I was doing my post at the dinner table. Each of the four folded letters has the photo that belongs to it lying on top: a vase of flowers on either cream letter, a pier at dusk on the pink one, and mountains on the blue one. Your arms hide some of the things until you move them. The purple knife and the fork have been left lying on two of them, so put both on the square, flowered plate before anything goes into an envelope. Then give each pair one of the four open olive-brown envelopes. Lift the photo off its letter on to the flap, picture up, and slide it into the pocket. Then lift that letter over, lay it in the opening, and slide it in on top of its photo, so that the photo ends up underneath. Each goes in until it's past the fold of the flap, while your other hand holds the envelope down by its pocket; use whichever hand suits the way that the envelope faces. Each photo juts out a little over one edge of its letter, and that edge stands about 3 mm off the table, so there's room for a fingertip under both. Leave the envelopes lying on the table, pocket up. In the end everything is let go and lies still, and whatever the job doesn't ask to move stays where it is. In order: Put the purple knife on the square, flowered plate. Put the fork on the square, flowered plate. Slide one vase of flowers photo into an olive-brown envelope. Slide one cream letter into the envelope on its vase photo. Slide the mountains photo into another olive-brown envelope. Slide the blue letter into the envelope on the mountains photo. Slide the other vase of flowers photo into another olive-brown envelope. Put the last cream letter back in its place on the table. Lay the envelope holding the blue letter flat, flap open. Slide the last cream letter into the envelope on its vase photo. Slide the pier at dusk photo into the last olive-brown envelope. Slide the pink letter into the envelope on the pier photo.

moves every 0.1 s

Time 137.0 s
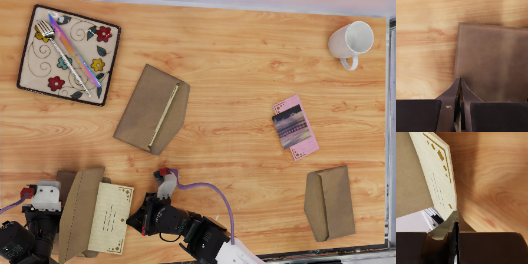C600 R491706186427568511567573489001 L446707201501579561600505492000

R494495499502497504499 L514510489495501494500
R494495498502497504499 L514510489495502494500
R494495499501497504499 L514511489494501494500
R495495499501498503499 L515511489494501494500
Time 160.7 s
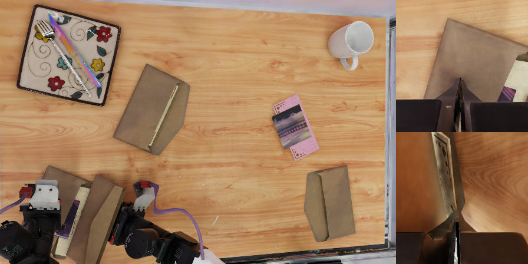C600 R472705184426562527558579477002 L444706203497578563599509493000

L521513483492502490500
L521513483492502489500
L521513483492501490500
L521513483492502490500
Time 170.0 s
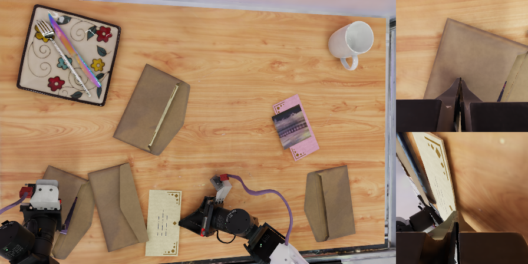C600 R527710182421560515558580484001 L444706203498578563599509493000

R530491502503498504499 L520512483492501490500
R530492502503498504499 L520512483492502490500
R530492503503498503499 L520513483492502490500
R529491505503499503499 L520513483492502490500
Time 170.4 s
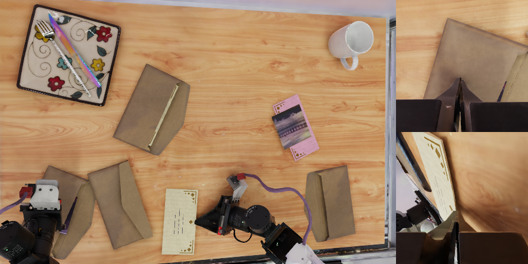C600 R538709182421560515558580483001 L444706203498578563599509493000

R518491504503499503499 L520513483492501490500
R509494501502499503499 L520513483492502490500
R501497498502498502499 L520513483492502490500
R498497498501498502499 L520513483492502490500
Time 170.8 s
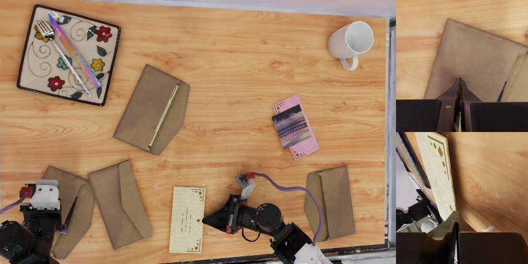C600 R542708183421559516557581484001 L444706203498578563599509493000

R498497500 L520513483492501490500
R497496501502498502499 L520513483492502490500
R497496501 L520513483492502490500
R498497502 L520513484492501490500
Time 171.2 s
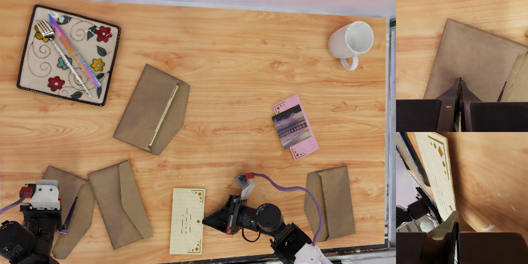C600 R542708182420558516556581485001 L444706203498578563599509493000

R498497502 L520513483492502490500
R498498502 L520513483492501490500
R499499502 L520513483492501490500
L520513483492502490500
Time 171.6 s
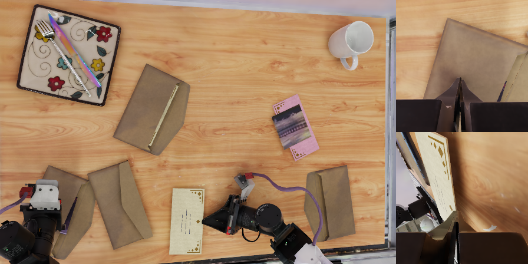C600 R541708183419557516556582486001 L444706203498578563599509493000

L520512484492501490500
L520512484492502490500
R512500501500499500499 L513508489495501494500
R525500500500498501499 L505505495498500497500
R538501501 L504486499504501501500
R545504497 L502467504511501504500
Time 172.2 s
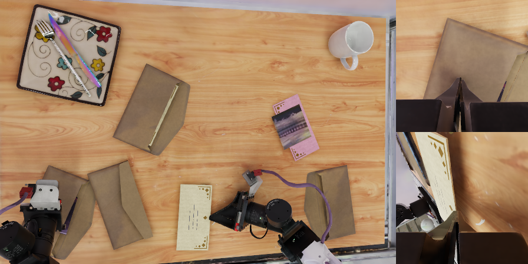C600 R548707186419555518554583487001 L445706202498578562599508492000

R545505493498496499499 L501458504514500506500
R545507490497495499499 L495450509517499509500
R545507492497496499499 L504453513512500507514
R544507494496498499499 L518462511505501504511
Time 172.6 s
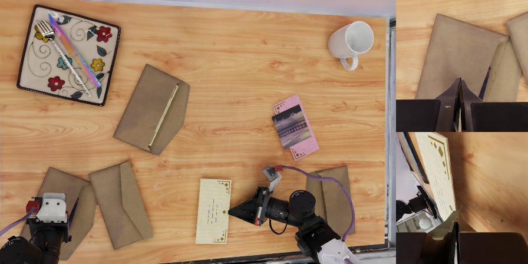C600 R561707189418554520553584488001 L451701198501577564599507490006

R530507491496498499514 L534466509498504501524
R516506486495497499510 L536463511496503501513
R514503477492495497509 L537457515498503501524
R520500472489494494500 L538457518499502501515
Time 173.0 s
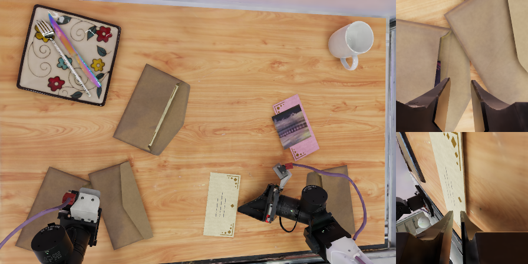C600 R568707189419555520554584488012 L469698195514585551597499476033

R523485474490495497500 L537468520501502500522
R522472480491497500500 L535478524503502500512
R518460490495498503500 L518491526507499501509
R515455497498499504500 L504497531512497503500
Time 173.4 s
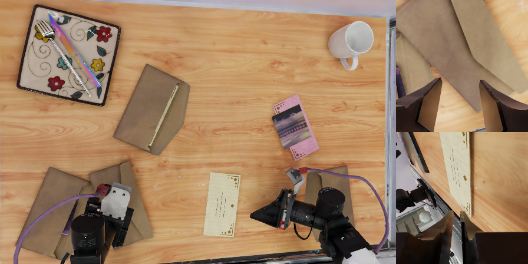C600 R574698188419555520554584489012 L482699192520590538595492469050

R510469495497498503500 L494493533515495503500
R505485490494498502500 L492491533516495504500
R501499486492497501500 L492483535517496503500
R500502487491498501500 L492479537518497503500
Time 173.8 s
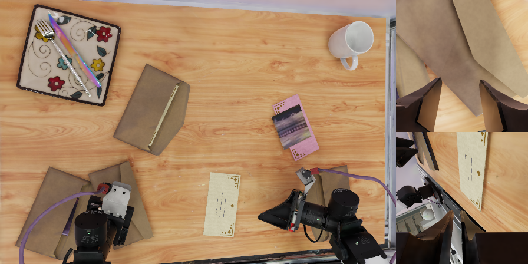C600 R576692189418553520552585490012 L482703191519591536595492470050

R499501490493498501500 L493479537518497503500
R499501492494499501500 L492479536518497503500
R500501494495499500500 L492479536518497503500
R500501496496499500500 L492479535517497503500
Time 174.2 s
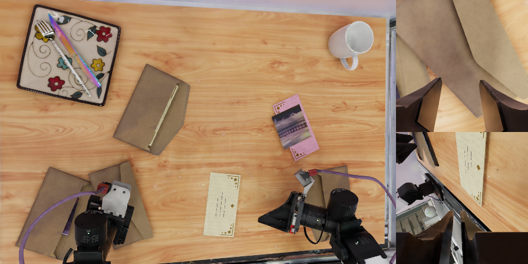C600 R576692187417553517552584487012 L482702192519591538595493471050

R500500498 L493479534517497503500
L495480530515498502500
L497482526513499502500
L499486520509500501500
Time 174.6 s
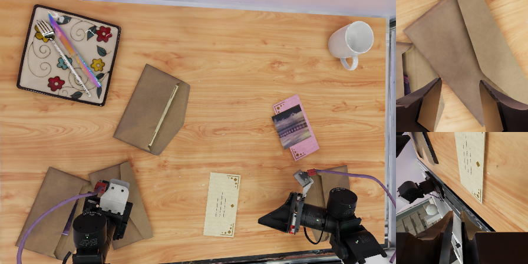C600 R576692186417554515552584486012 L480699198516587547596498472050

L499492512505500500500
L500497505
hold
L501502498
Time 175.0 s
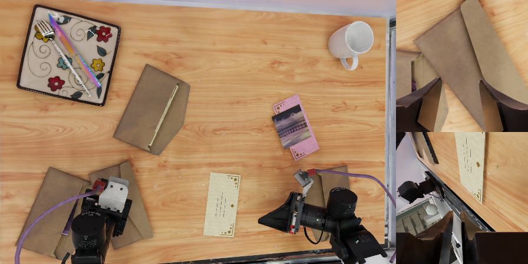C600 R576692186417554515552584486012 L480697201515585551596499472050

L501502498
L501502498
L501502498
L501502498
L501501498
L501501498
L501501498
L501501498
L501501498
R476500507512493497506 L488501500501499499492
R453499512522486495506 L475502502502497499492
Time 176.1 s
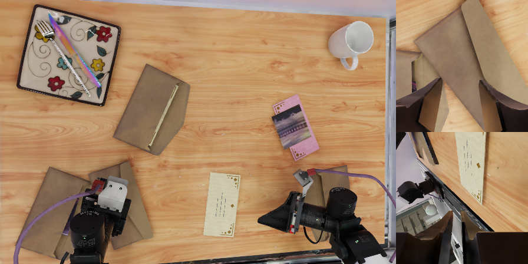C600 R574692186417554514553584490015 L478697201515585551596499473046

R431499513530477493512 L463502504503494499485
R422498514533474492508 L461503504504494500491
R423499517535475491513 L463504505505494500485
R424501516536475491508 L463505506505494499491
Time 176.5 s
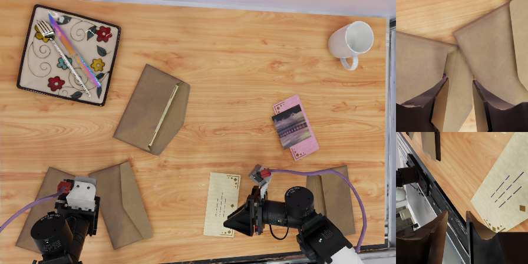C600 R549691187417556503554579530028 L465697202510583554599499484029

R425502514536474491513 L463506507505494499485
R426504513536473490508 L462506507505494499491
R428506511535473489513 L462505508506494500486
R431508508534472488508 L462502510507494500492
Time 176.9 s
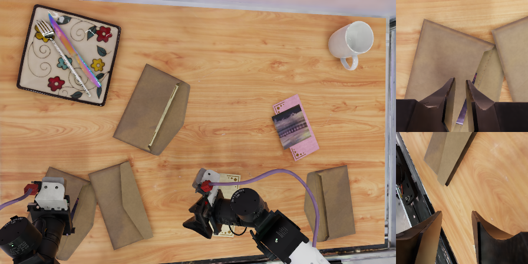C600 R523689190419559497541559569043 L452700202505583556600498495013

R434510506533472487513 L462500511507494500485
R436511505532471486508 L463498512507494500490
R438512504532471485513 L473497511506497501495
R440512502531470484508 L484496509505499501500
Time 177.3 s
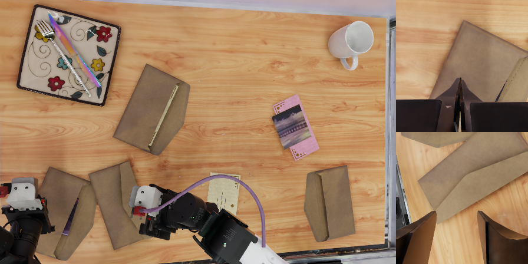C600 R497689193424565493518532593057 L441701203500581558600497504000

R441516502530473486511 L495497507504501501500
R441519503529475489506 L499497506503501501500
R462530502521485492505 L500497506503501501500
R483539500512493494500 L500497506503501501500
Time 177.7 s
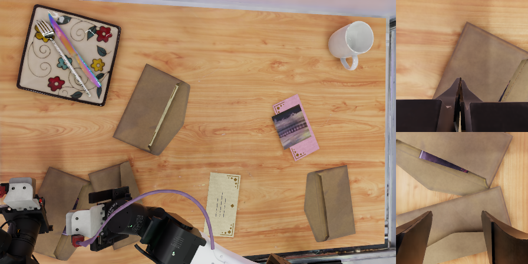C600 R475691195426567493495505600065 L440701203500581559600497504000

R509541496504499490500 L500497505503501501500
R510525498502501493500 L500498505
R503504502504502498500 L500499503
R499496503504502500500
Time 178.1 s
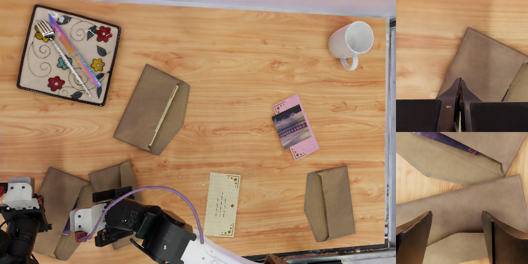C600 R478701193433573491493506600065 L439700204500579561600498503000

R499494503504502500500
R499493502504502501500
R499493502503502501500 L501501498
R499494502503502501500 L501501498
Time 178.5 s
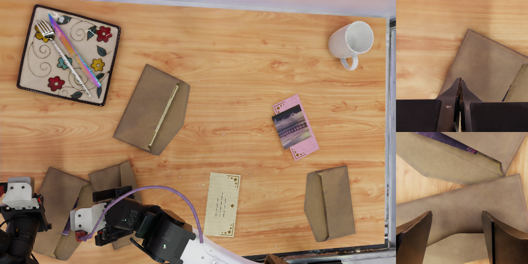C600 R478703193433574491493506600065 L439700205500579561600498503000

R499491502503502501500 L501501498
R499489502503502501500 L502501498
R499488501 L501501498
R499488500 L501501498
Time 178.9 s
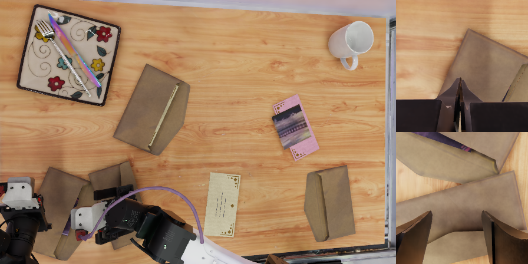C600 R478702195433574495495503600065 L439700205500579561600498503000

R499492498 L501501498
R499498497 L501501498
R500503497 L502501498
R500506497 L501501498
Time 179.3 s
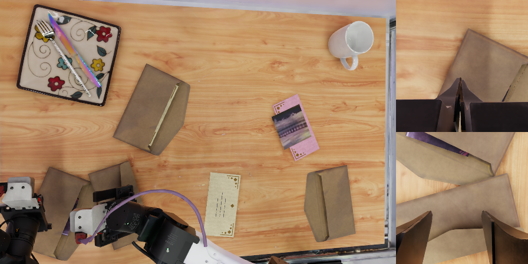C600 R478699195431573496496502600065 L439700205500579561600498503000

R500506497 L501501498
R500506497 L501501498
R500505498 L501501498
R501505499 L501501499
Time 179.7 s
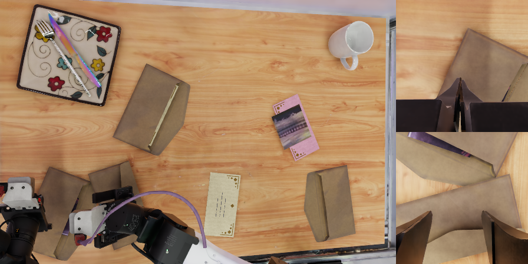C600 R478699194431573496495502600065 L440700204500579561600498503000

R501505499
R501505500
R499516500500499500500 L500509501
R498526501502497501500 L499517503502501501500
R500531500502498501500 L499523502501501501500
R502527499502498501500 L498523503501501501500
R500513501502498502500 L497518502500500501500
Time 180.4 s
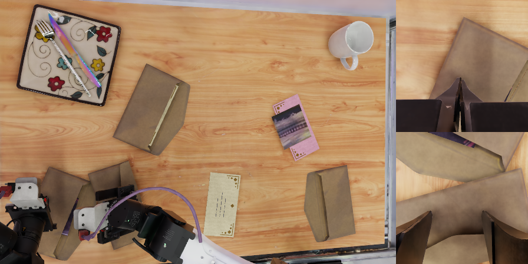C600 R479706194432573495495502600065 L441706202501580560600497503000

R502517501 L496513500499500501500
R503518500 L497512497497500501500
R504518499 L498514493495500500500
R505517499500498498500 L498513494495500500500
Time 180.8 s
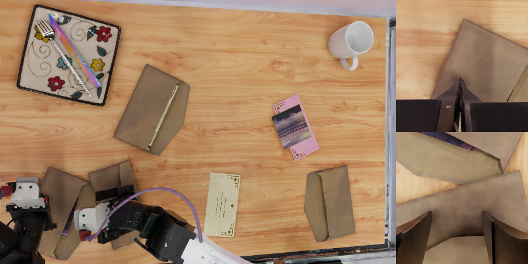C600 R478706194430572496495501600065 L441707203501580560600497502000

R505517499500498497500 L498513494495500500500
R511516501500503498500 L499513494495500500500
R516513503501509500500 L499513494495500500500
R524513502500513499500 L499513494495500500500
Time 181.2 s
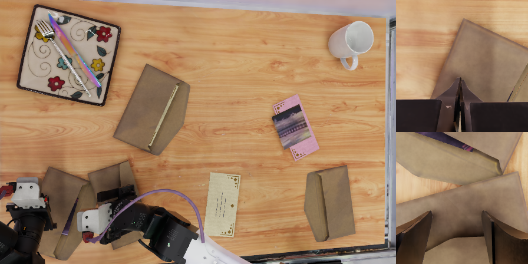C600 R478706194427568498495498600065 L441707203501580560600497502000

R531513502498517496500 L499513494495499500500
R536513502496519494500 L499513494495499500500
R539514502496520493500 L498513494495499500500
R541514502495521492500 L498513494495499500500
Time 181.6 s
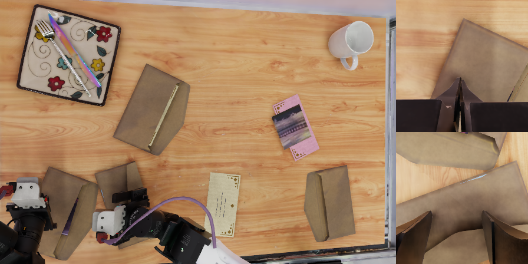C600 R485706193426567507506497600065 L441707203501580560600498502000

R541514502495521492500 L498513494495499500500
R541514502495522492500 L499513494495499500500
R542515502495522492500 L499513494495499500500
R543516500495521491500 L498513494495499500500
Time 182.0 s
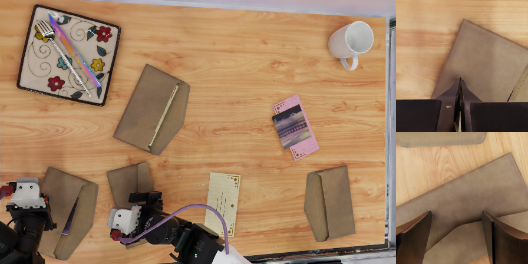C600 R493706193427567516521499598065 L441707203501580560600498502000

R544517498495519491500 L498513494495499500500
R537517498495515490500 L498513494495499500500
R529517499495511491500 L499513494495499500500
R519499501497509494500 L499513494495499500500
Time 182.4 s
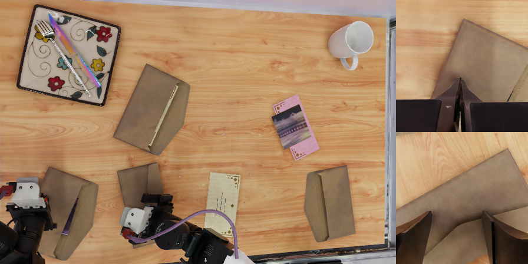C600 R498706193429567522529499596065 L441707203501580560600498502000

R515483502499507498500 L499513494495499500500
R514468503500507500500 L498513494495499500500
R510455504502506504500 L498513493495499500500
R504456506503505505500 L498513494495499500500
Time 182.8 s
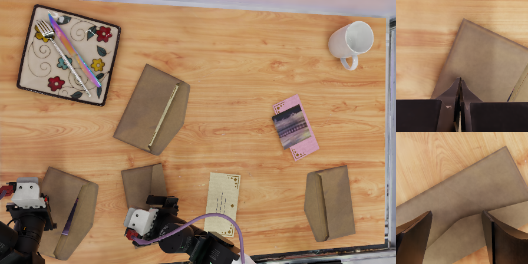C600 R501702192431568524532499595065 L441707203501580560600498502000

R501464506503504505500 L499513494495499500500
R501477506502504503500 L499513494495499500500
R501486505501504502500 L498513494495499500500
R501486505501503502500 L498513494495499500500
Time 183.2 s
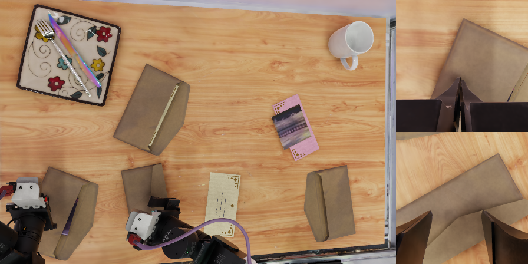C600 R501698193430566525533499595065 L441707203501580560600498502000

R501486505501503502500 L498513494495499500500
R500486504501503502500 L499513494495499500500
R500486504501502502500 L499513494495499500500
R499488503 L499513494495499500500
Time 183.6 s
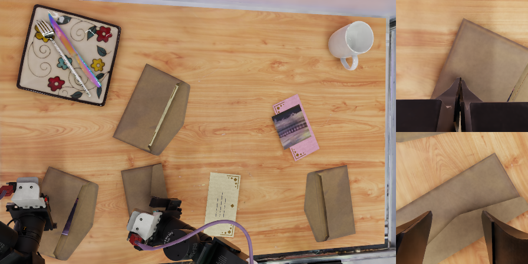C600 R501696193430566527534499594065 L441707203501580560600498502000

R498492503 L498513494495499500500
R497496501 L498513493495499500500
R497498501 L498513494495499500500
R497498501 L499513494495499500500
R497498502 L499513494495499500500
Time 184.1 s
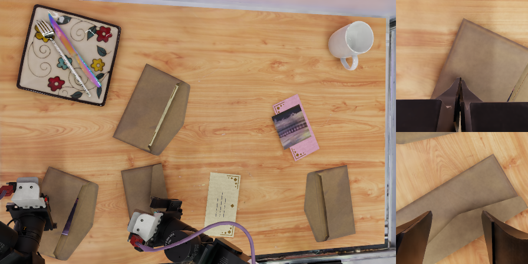C600 R501695193430566527535499594065 L441707203501580560600498501000

R497498501 L498513494495499500500
R498499501 L498513494495499500500
L498513494495499500500
L499513494495499500500
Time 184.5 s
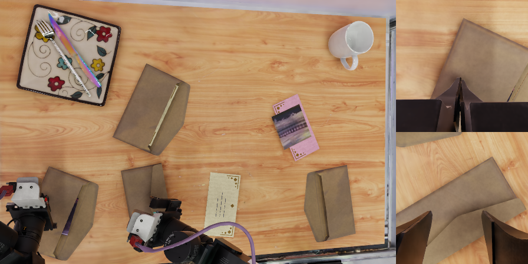C600 R501694193429565527535499594065 L441707203501580560600498501000

R499502500 L499513494495499500500
L499513494495499500500
L498513494495499500500
R500502500 L498513493495499500500
R500503499 L498513494495499500500
R500502499 L499513494495499500500
R490512497497493493500 L499513494495499500500
R481521495495486487500 L498513494495499500500
R466526497494481483500 L498513494495499500500
R464535494492478480500 L498513494495499500500
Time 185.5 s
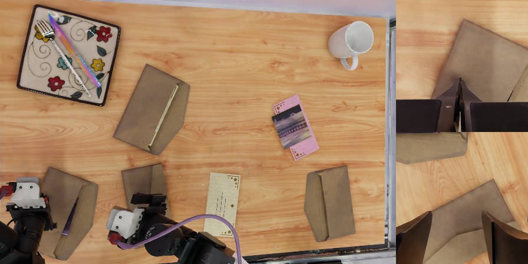C600 R490693197430568521527498596065 L441707203501580560600498501000

R469540493493480481500 L499513494495499500500
R473541491494482485500 L499513494495499500500
R487542488495487489500 L499513494495499500500
R494541487496491493500 L498513494495499500500
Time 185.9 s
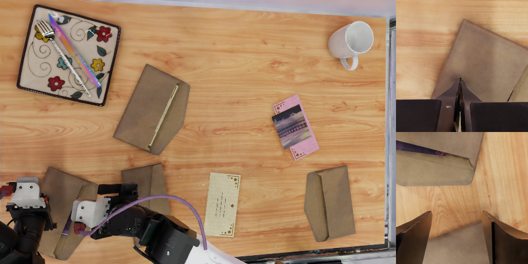C600 R478700200433573512515498599065 L441707203501580560600498501000

R504538486497494494500 L498513493495499500500
R505532489498496496500 L498513493495499500500
R511528487498496497500 L499513494495499500500
R515522486498496498500 L499513494495499500500
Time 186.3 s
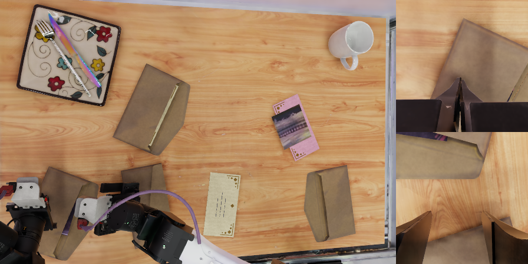C600 R480709198436576509513499599065 L441707203501580560600498501000

R518510486499496499500 L499513494495499500500
R520501486499496500500 L498513494495499500500
R522502487499497499500 L498513493495499500500
R523502487499497499500 L498513494495499500500
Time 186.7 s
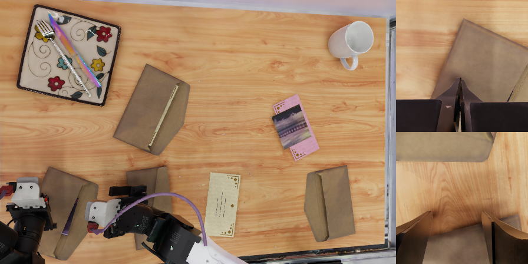C600 R485710195436576509512499599065 L441707203501580560600498501000

R525503487499497499500 L499513494495499500500
R527504487498498498500 L499513494495499500500
R518502489498498498500 L499513494495499500500
R509500492498498497500 L498513494495499500500
